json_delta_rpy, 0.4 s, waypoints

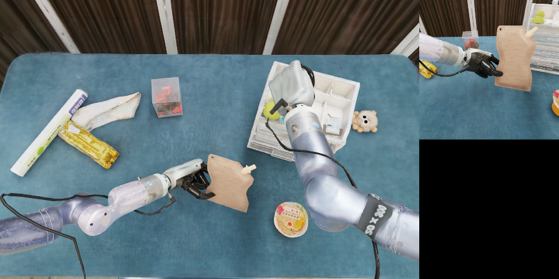R 559 -211 279, 13 -34 -93, 90 44 -3, 16, tips -20 101 110, -39 117 135, -37 82 86, -50 86 73, -62 84 60. L 374 -33 116, -45 -87 -19, 85 -36 -39, 12, tips 1 100 107, 21 116 138, 25 85 86, 40 87 72, 54 84 62. Camera 232 -14 857, 36 0 -93, 4 -100 1

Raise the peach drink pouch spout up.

{"right": {"position": {"x": 16.3, "y": -5.7, "z": -18.3}, "rotation": {"roll": -1.5, "pitch": 4.9, "yaw": -5.0}, "grip": 0.00, "thumb": {"thumb_x": -0.2, "thumb_y": -0.1, "thumb_z": 0.3}, "index": {"index_x": 0.0, "index_y": -0.1, "index_z": 0.0}}, "left": {"position": {"x": 19.9, "y": -2.9, "z": -5.1}, "rotation": {"roll": 1.8, "pitch": -5.7, "yaw": 2.7}, "grip": 0.00, "thumb": {"thumb_x": 0.2, "thumb_y": -0.2, "thumb_z": 0.8}, "index": {"index_x": 0.1, "index_y": 0.5, "index_z": 0.2}}}
